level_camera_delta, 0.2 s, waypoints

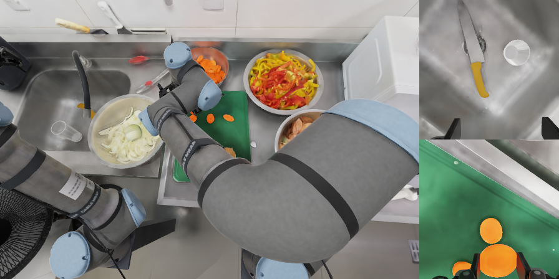R -108 736 391, 1 100 0, -50 0 87, 43. L -795 613 482, 0 100 0, -79 0 -61, 88. Camera 1020, -5 94 33, 100 5 0

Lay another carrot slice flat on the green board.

R527550421500508500460 L500500500500500500500
